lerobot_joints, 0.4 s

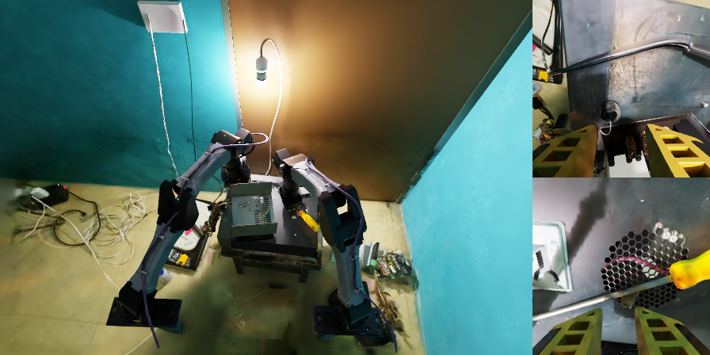R joints 25 127 99 -62 2 96, 387 -131 26, 2 -2 -100, -94 -34 -2, 24. L joints -28 149 147 -86 9 -33, 428 53 61, -5 -14 -99, 8 -99 13, 37. Camera -128 -43 961, 56 0 -83, 3 -100 2
{"right_j1.pos": 25.2, "right_j2.pos": 126.7, "right_j3.pos": 99.2, "right_j4.pos": -61.7, "right_j5.pos": 1.6, "right_j6.pos": 95.5, "right_grip.pos": 26, "left_j1.pos": -28.4, "left_j2.pos": 149.2, "left_j3.pos": 146.5, "left_j4.pos": -86.1, "left_j5.pos": 8.6, "left_j6.pos": -32.5, "left_grip.pos": 40}

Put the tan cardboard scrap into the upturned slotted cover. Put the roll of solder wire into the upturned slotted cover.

{"right_j1.pos": 25.2, "right_j2.pos": 127.2, "right_j3.pos": 99.8, "right_j4.pos": -63.2, "right_j5.pos": -0.3, "right_j6.pos": 95.5, "right_grip.pos": 27, "left_j1.pos": -28.9, "left_j2.pos": 150.7, "left_j3.pos": 147.6, "left_j4.pos": -89.1, "left_j5.pos": 5.8, "left_j6.pos": -33.9, "left_grip.pos": 40}
